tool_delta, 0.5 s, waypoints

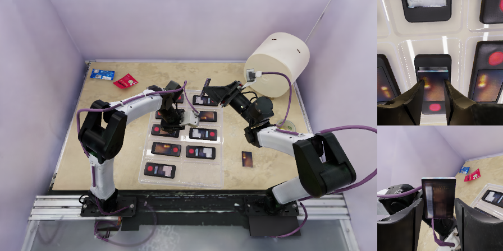R 78 587 476, -69 -23 68, 36 71 60, 44. L -67 820 433, 32 94 -5, -13 -1 -99, 26. Camera 859, 0 88 48, 100 -1 0

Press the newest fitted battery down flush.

R500500500500500500486 L496499514499500500499
